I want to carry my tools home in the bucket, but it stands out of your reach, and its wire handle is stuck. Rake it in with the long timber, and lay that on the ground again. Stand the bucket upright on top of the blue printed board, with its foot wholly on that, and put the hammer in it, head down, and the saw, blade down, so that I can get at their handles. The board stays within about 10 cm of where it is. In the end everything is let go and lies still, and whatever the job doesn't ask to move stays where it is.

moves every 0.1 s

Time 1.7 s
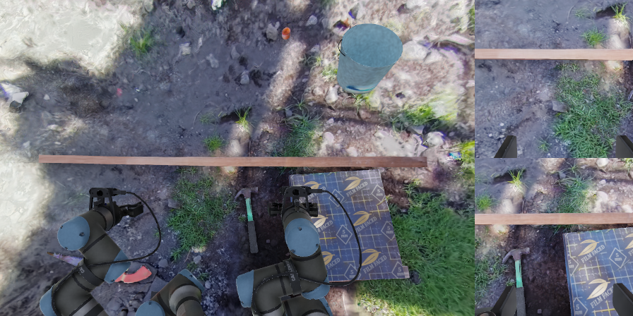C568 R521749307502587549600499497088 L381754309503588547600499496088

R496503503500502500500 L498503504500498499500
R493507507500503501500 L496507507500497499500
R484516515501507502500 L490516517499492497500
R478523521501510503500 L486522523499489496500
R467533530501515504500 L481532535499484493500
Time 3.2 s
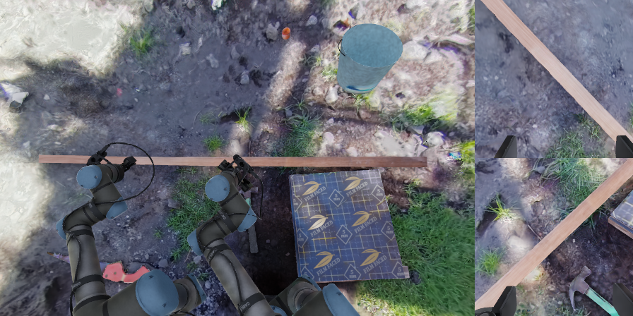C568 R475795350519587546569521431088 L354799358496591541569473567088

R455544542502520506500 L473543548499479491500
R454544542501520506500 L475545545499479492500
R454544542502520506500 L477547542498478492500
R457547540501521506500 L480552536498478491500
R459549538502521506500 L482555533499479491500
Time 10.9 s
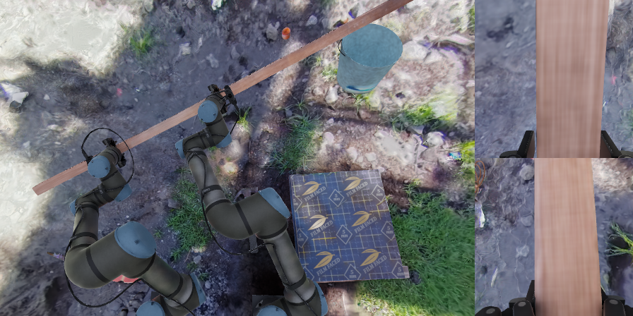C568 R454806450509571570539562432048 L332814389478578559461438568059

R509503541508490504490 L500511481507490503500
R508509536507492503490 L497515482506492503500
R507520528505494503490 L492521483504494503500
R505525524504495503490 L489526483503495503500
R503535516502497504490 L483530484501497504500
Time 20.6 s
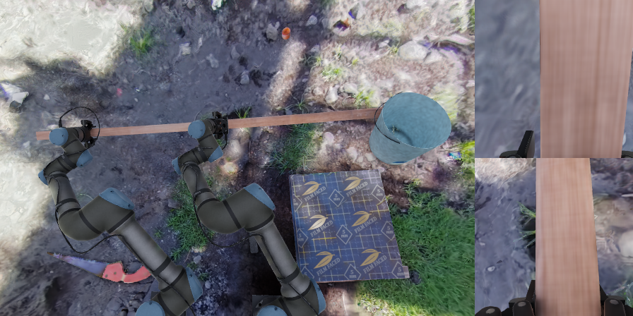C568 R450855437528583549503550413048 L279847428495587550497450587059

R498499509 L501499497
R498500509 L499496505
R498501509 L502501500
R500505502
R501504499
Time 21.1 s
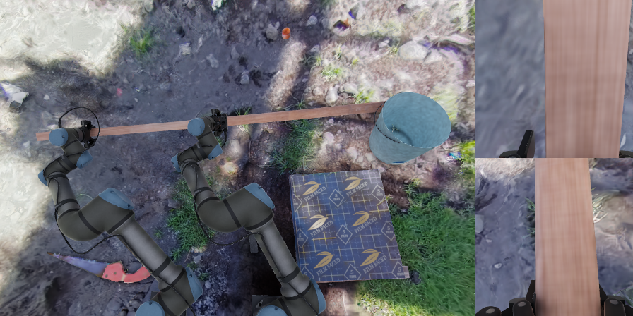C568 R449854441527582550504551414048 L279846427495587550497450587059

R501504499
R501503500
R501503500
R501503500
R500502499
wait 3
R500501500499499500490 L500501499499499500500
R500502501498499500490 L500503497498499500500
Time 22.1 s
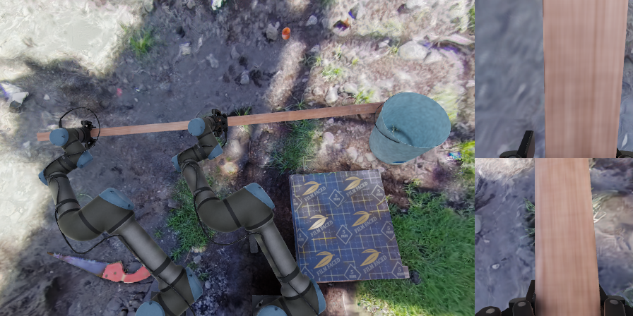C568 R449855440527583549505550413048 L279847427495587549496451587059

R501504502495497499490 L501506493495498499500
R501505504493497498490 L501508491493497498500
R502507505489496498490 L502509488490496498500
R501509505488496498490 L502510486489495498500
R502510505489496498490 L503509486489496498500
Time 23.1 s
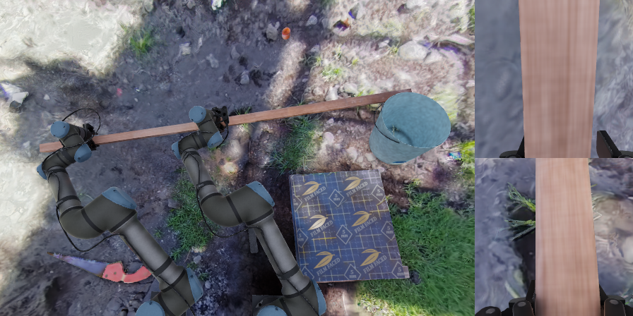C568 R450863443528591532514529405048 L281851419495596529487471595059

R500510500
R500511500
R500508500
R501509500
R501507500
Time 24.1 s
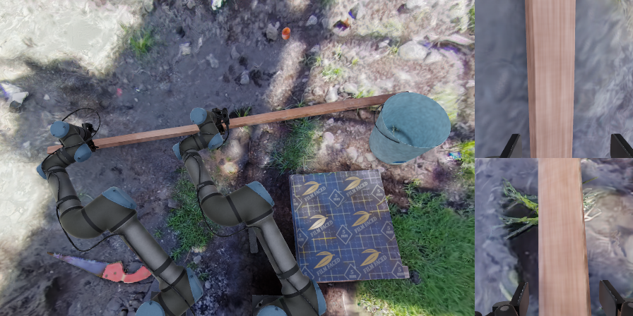C568 R450867443527591532514529405074 L281851419495596529487471595080

R500503499500500500512 L501502499
R500502499
L500497501
L500497501
L500498500
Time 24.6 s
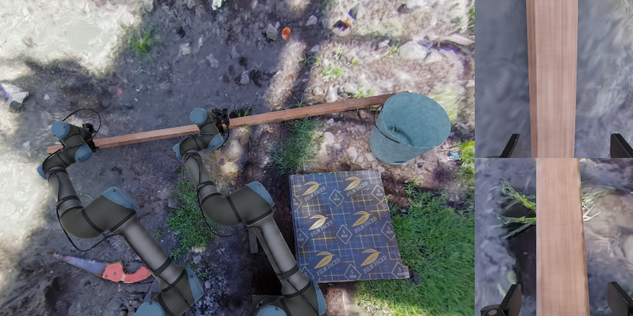C568 R450868443528591532514529405080 L281851419495596529487471595080

hold
hold
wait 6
R499496499 L500496499
R498492497 L500492498
R495482494 L502482492500502500500
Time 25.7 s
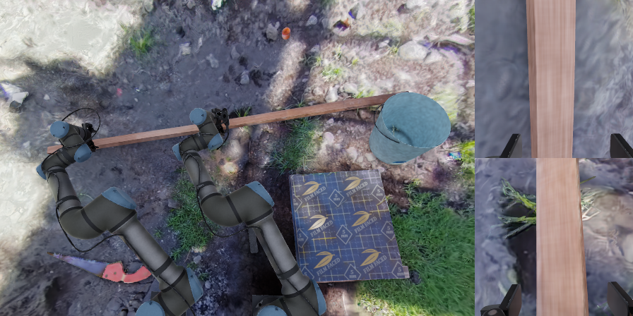C568 R449866442528591532514529405080 L281849418495596529487471595080

R494475492 L503476488500504499500
R496462488 L507465478499510499508
R499455485 L508459471499515499508
R508444482499501499508 L513460460499522500507
R514441482499502499508 L515465455500527500500
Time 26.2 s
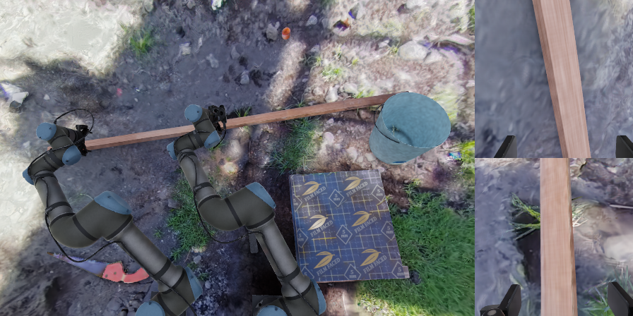C568 R449847436528591531513528405084 L285833406502596528508472596088

R528440481498502499507 L519476450499531499500
R538442481498502499500 L519483449499533499500
R550450480498502499500 L521494449499533499500
R555457480498502499500 L521500449499533500500
R564469479498502499500 L522504449499533500500
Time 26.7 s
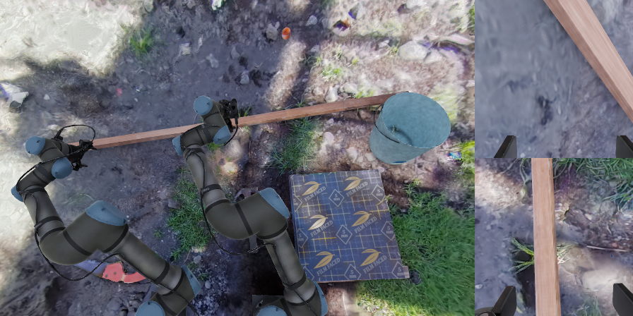C568 R469824427531591527510525404088 L294828382516596522555473579088

R568474478498502499500 L521504448499533500500
R573481477498503499500 L521504448499533499500
R573482478498503499500 L521504448499533499500
R574484478498502498500 L522505448499533500500
R574483478498502498500 L522505447499533500500
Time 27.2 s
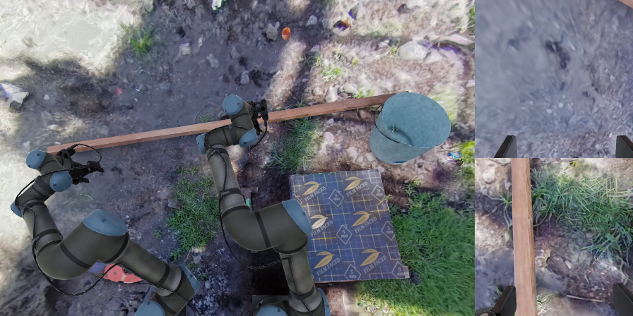C568 R498816417533591523507522403088 L303830361525596511585473545088

R574483478498502498500 L521505447498533500500
R574483478498502499500 L521504447498534500500
R574484477498502499500 L521504446499534501500
R574483477498502499500 L522504446499533501500
R574484477498502499500 L521505447499533501500
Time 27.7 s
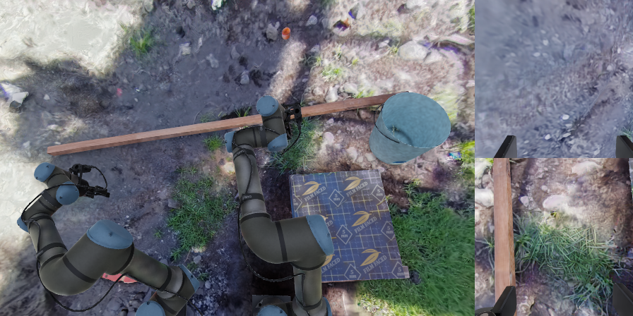C568 R532809406536591519505518402088 L313832336526597495597474495088

R574484477498502499500 L521505447499533500500
R575484477498502499500 L520505447500533500500
R574484477498503499500 L520504447500533501500
R574484477498502499500 L520504448499533501500
R574483478498502498500 L521504448499534501500
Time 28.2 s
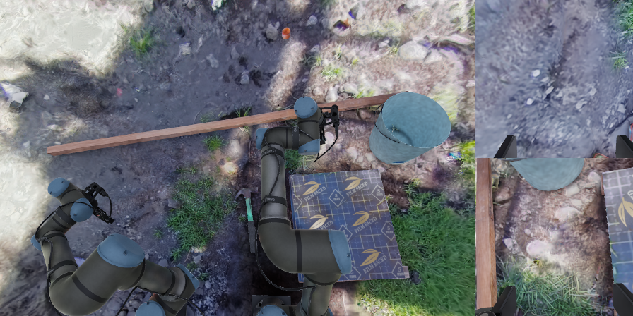C568 R570801395539591514501515401088 L323834309517597481578475443088

R575482478498502498500 L520505448500533501500
R574483477498503498500 L520505449500533501500
R575485478498503499500 L519504449500533501500
R574489479498502499500 L520504449500534501500
R575494482498502499500 L520505449500533501500
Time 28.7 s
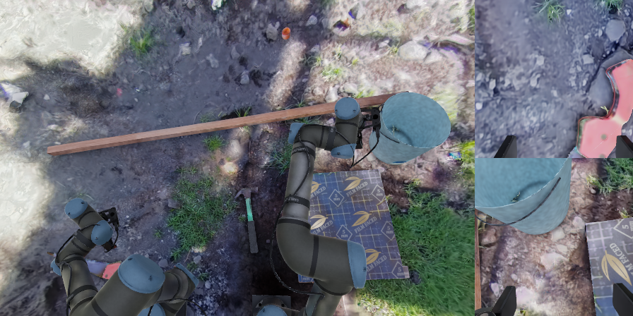C568 R604794384541591510498512401088 L332836285503597476538476411088

R575498484498502499500 L519507450500532501500
R577505488497502499500 L517511451500528501500
R577509490497502499500 L516516452500525501500
R576515492498502499500 L513523455500518501500
R574517493498502499500 L511527457500515500500
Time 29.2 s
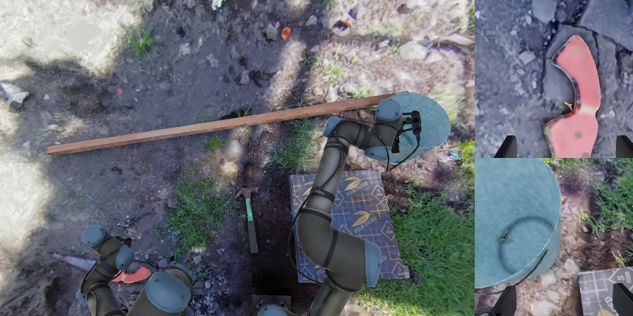C568 R638796379543590505494509401088 L340843263492597477501477403088

R565524494 L508527464500509500500
R557528496498501499500 L507525470500507500500
R541530498 L504518481500503500500
R532527500 L503512486
R518521500 L501505495
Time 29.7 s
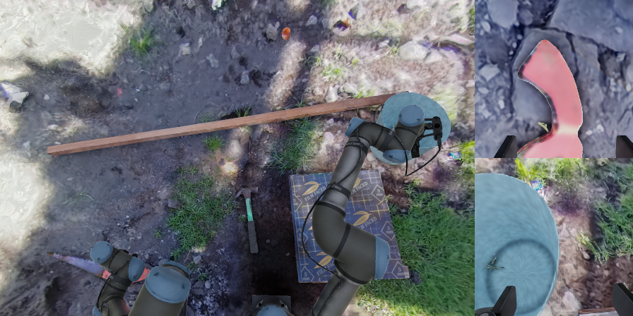C568 R658807377544590503493507400088 L342851253490597478493477403088

R511516500 L501503497
R504509500
R502506500
R501504500
R501503500
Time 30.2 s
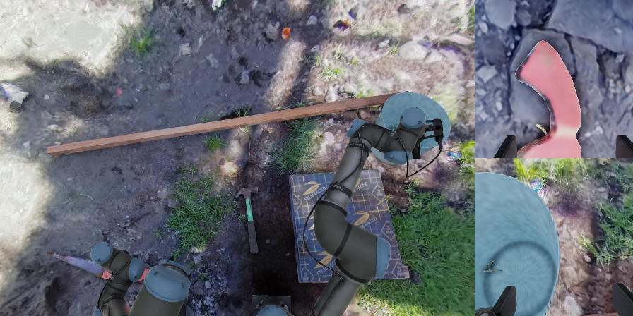C568 R661810377544590503493507400088 L342852252490597478493477403088

hold
hold
hold
hold
R501503500500501500462 L499503500
R502505500500501500462 L499506499501501500500
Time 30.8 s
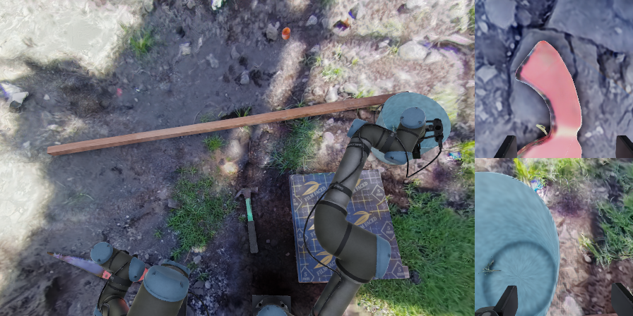C568 R661811377544590503493507400078 L342852252490597478493477403088

R506512500500501500464 L498514497
R509516500500500500480 L498520495502501499500
R511522501500500500495 L497526494502500498500
R512524501 L497528493503500498500
R512524501 L498527494
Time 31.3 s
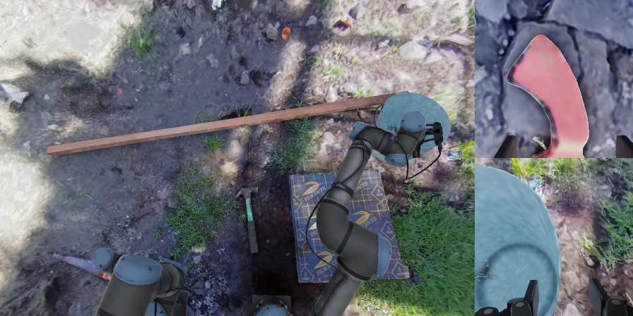C568 R666820378544590503492507401050 L340862250491598481492480402088

R511521501 L499525495502500499500
R509517501 L499518497
R508515501 L500514497
R506512500 L500508498
R504510501 L501506498
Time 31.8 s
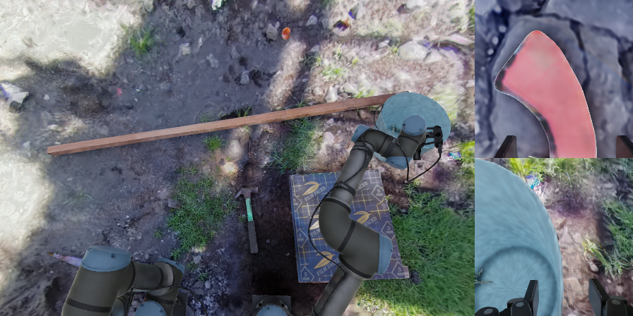C568 R669827378544590503492507401050 L340869249492598483492482402088

R503506500 L500502499
R502505500
hold
hold
hold
hold
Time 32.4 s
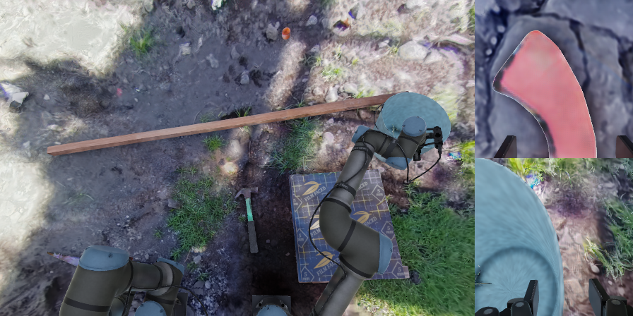C568 R670829378544590503492507401050 L340870249492598482491482402088

R500500500500500500460 L500500500500500500460
R500500500500500500460 L500500500500500500460
R500500500500500500460 L500500500500500500460
R500500500500500500468 L500500500500500500460
R500500500500500500482 L500500500500500500460
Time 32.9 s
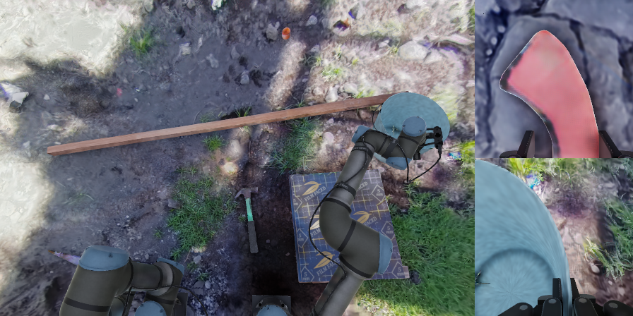C568 R670829378544590503492507401007 L340870249492598483491482402059

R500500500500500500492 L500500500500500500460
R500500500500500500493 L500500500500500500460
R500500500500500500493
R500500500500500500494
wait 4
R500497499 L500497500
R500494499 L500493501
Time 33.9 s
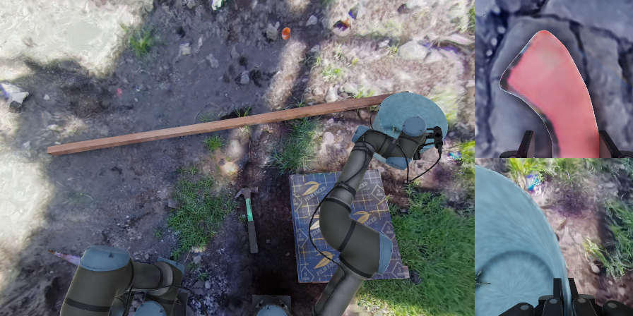C568 R670829378544590503492507401007 L340869249492598482491482402059

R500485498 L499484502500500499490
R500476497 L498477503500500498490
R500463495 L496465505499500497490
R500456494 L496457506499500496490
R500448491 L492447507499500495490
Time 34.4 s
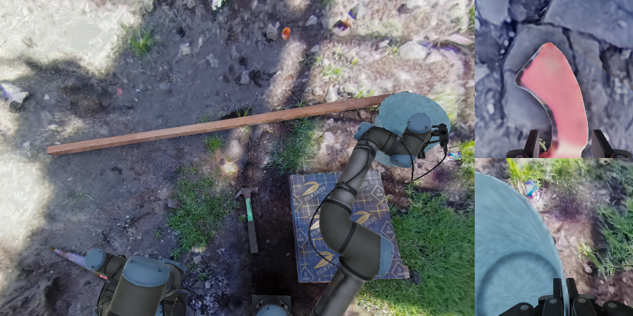C568 R670817375544590502492506400007 L339855250497598481491481402047

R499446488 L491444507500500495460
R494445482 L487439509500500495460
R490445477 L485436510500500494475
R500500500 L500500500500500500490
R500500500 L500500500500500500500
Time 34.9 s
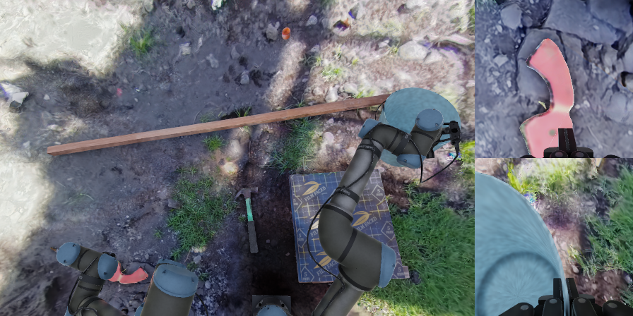C568 R668803370544590502492506400007 L335837253503598481490482402001

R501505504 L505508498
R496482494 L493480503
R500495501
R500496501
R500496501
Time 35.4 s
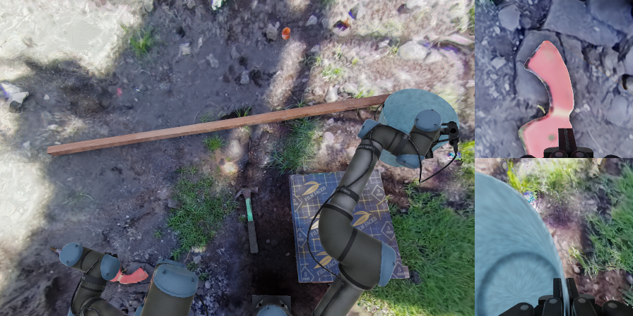C568 R668802370544590503492506400007 L335836253503598481489481402001

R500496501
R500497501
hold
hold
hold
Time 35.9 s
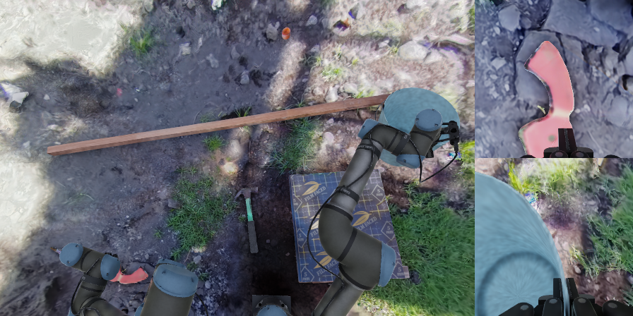C568 R668802370544590503492507401007 L335836253503598481489481402001

hold
R498497497 L501501500500500500540
R496494494 L501503500500500501540
R490488487 L502507499500501502540
R486485482 L503509499501502502540
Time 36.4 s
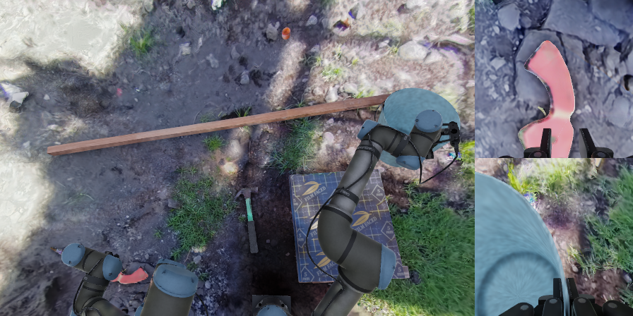C568 R667799368544590503493507401007 L335837253502598481489481402028

R476481471 L504513498501502503540
R470481465 L505515497501502504540
R461485456499500499493 L506518497501502505534
R457490453 L506518497501503504521
R452496449499500498493 L505518497501503504508
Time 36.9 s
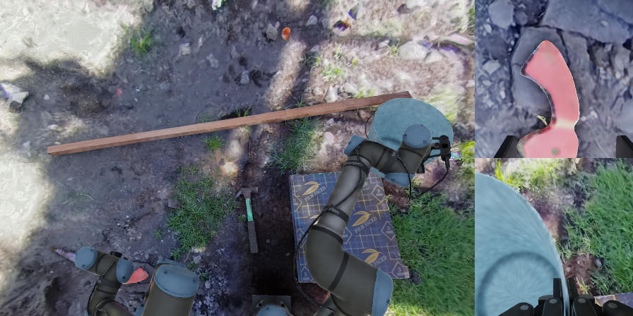C568 R649791349545589503493507400007 L338845251495598483486483402088

R451498449500500497493 L505518497501503504500
R450500448500500497493 L505519496501502504500
R450500447500500497493 L505521496501502504500
R450500447 L503523496501502503500
R451500447500500498493 L501525497
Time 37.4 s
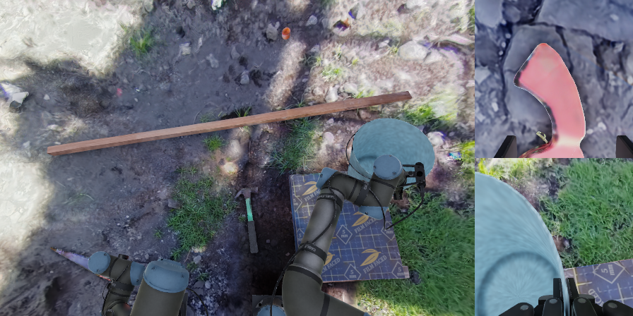C568 R626791325549587503493507400007 L340855250489598485484483403088

R451500448500500498493 L499526496
R452501449500500497493 L498526496
R455504451 L498523496
R458508453 L498521497
R462512455 L498517497
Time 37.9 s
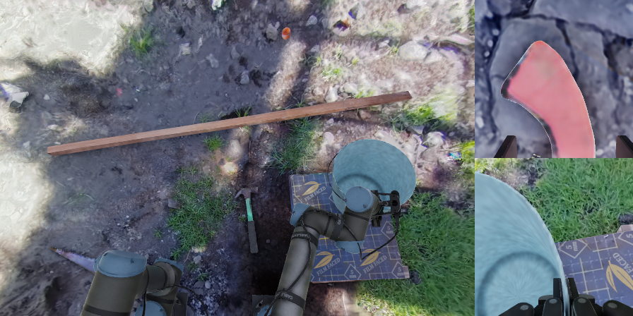C568 R605792303551586503493508401007 L339865248489598485483483403088

R465515457500499499493 L498515497
R472518461 L498511498
R476519464 L499509499
R483519468 L499506499
R487519470 L500504499
